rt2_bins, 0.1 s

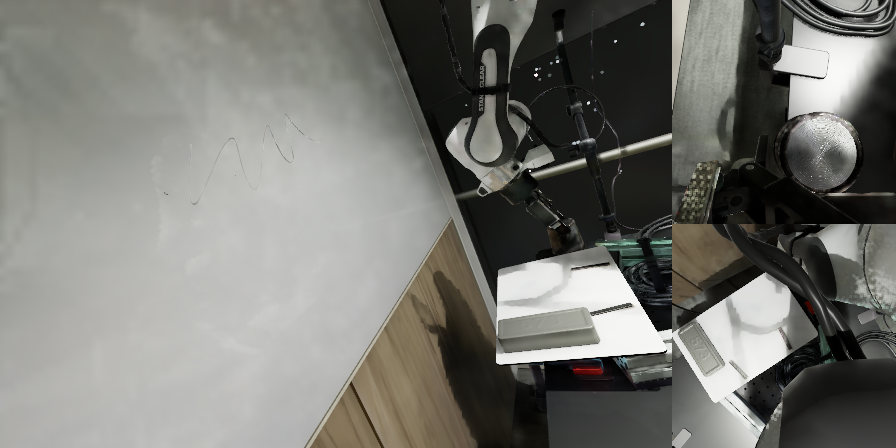R 274 -250 64, -45 -2 -89, -11 99 3, 88. Camera 218 609 435, 60 -78 -18, -76 -49 -42

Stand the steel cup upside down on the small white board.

0 128 128 128 128 128 128 0
